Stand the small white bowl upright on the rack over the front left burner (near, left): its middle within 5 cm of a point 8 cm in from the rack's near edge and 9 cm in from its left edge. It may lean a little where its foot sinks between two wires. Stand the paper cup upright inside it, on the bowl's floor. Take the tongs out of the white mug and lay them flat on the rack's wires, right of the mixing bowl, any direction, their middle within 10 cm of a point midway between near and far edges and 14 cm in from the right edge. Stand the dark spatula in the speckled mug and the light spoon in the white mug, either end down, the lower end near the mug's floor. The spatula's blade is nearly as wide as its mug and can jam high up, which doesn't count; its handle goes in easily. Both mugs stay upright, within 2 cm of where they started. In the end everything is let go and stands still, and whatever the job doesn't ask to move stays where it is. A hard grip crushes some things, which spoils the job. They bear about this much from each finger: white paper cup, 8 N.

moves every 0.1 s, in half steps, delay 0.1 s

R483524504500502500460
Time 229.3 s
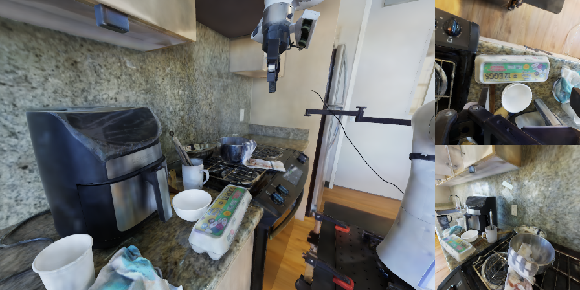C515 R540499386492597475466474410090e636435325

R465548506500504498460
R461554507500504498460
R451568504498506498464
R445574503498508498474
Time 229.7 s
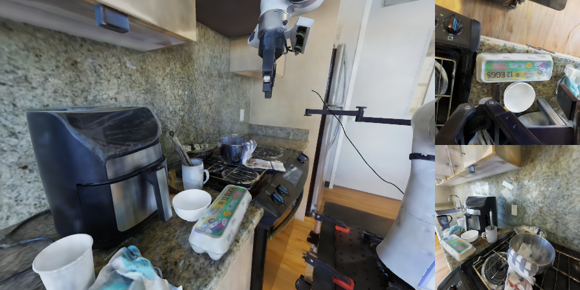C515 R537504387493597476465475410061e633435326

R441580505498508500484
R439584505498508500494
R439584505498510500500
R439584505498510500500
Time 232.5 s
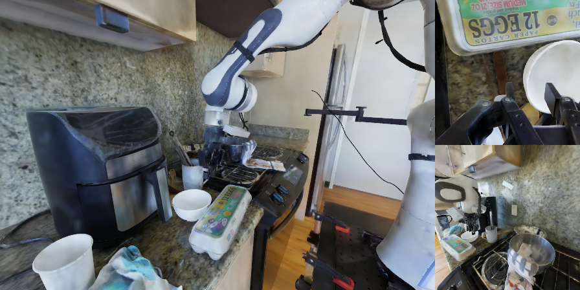C515 R493572392488597479448476418040e583443349

R482514500
R486508500
R488504501
R490500501
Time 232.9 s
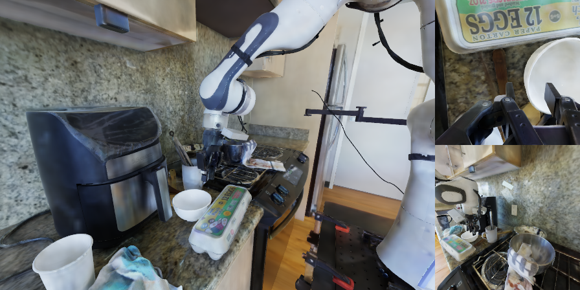C515 R492574392488597480448477418040e581444349

R492500499
R494500499
R496500500
hold
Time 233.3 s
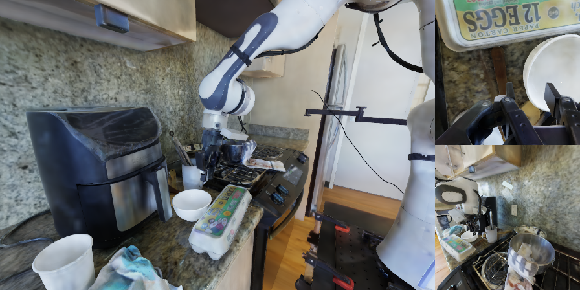C515 R491574392487597480447476418040e581444349

hold
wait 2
R497524492500510500500
R492548483500518500500
R492564479500516498500
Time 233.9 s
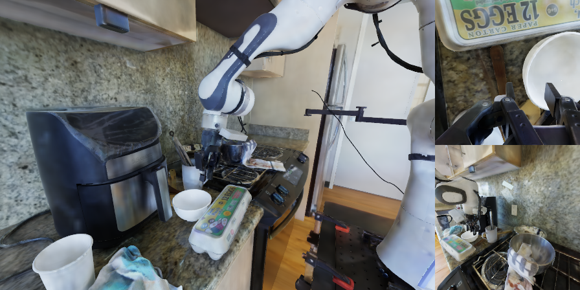C515 R490575392486597480445476420040e580445349

R497572475500512498500
R500562482500508498500
R503548488
R505530495
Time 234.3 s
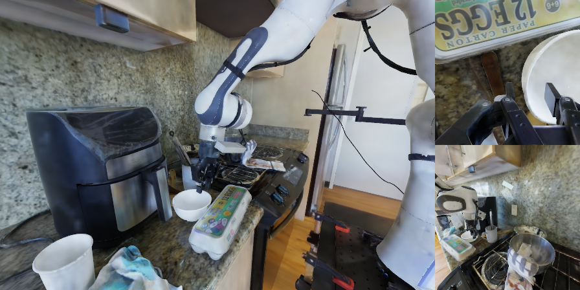C515 R488585389486597481440476423040e575448350

R504520497
R504510497
R504508497
R504504497
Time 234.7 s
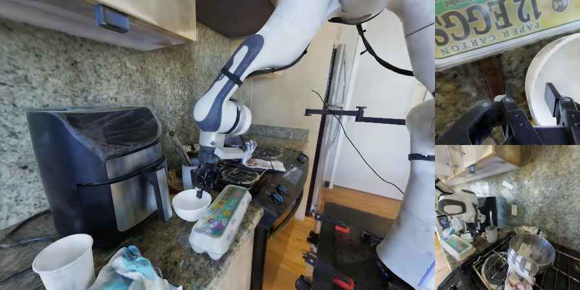C515 R488589388486597481439477424040e573449351

R504502497
R504500498500498500460
R506500499500498500460
R506500499500498500464
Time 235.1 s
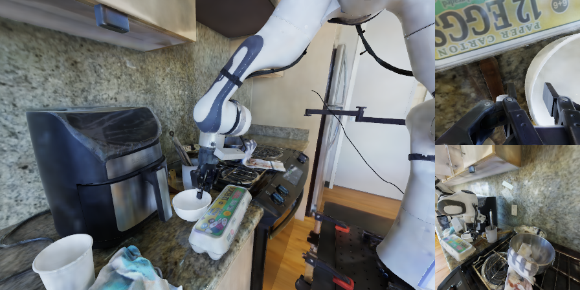C515 R488589388486597481439477424031e573450351

R506500499500498500474
R506500499500498500484
R506500499500498500493
R504500498500498500494
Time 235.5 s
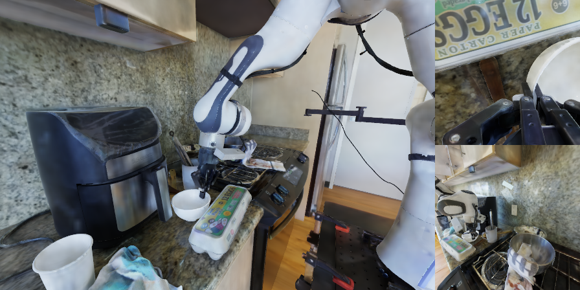C515 R488589388486597481439477424007e573450351

R504500498500498500494
R504500498
R504500498
R504500498
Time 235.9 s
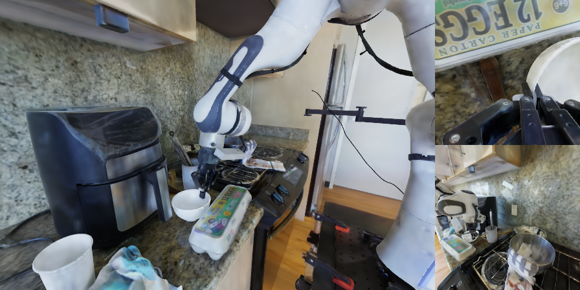C515 R488589388486597482440477424007e573450351

R504500498
R504482500
R502462504
R499430506
R495396509
R495380509
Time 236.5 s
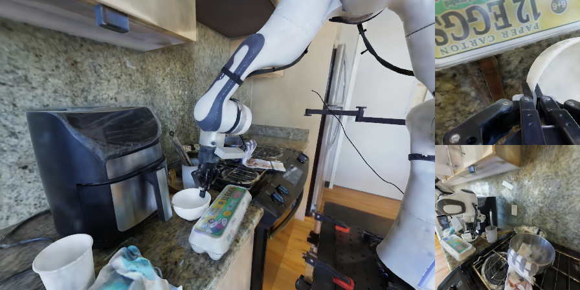C515 R488587388485597481440476423007e574448350

R495376509
R495406507
R497438506
R498466504
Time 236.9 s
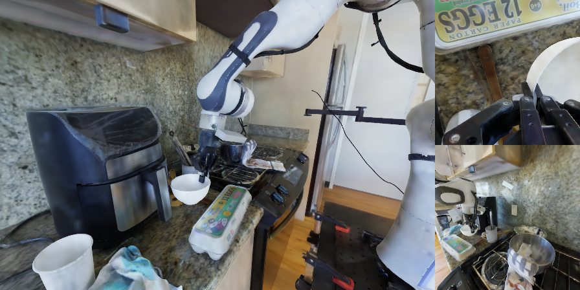C515 R488573389484597481441475423006e580444348

R498482504
R498486504
R497486506
R495484505
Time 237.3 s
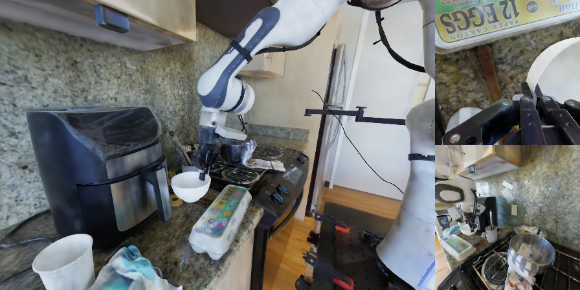C515 R488572389485597481441476423006e581443348

R493484505
R494488503
R496492502
hold
